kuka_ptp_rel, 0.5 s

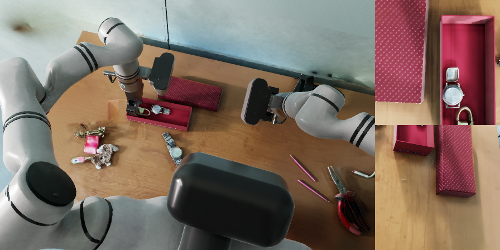R joints 60 87 -143 -83 -124 -54 155, 433 -65 99, 38 25 -89, 92 3 40, 23. L joints -46 -85 122 68 115 83 -126, 356 264 54, -1 0 -100, -100 -6 1, 28. Camera -26 13 1010, 35 10 -93, 27 -96 0

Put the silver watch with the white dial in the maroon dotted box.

R: GRIP(22.1)
L: PTP_REL {A1 -3.21, A2 0.95, A3 2.13, A4 9.10, A5 -2.32, A6 3.51, A7 11.88}
L: GRIP(35.0)
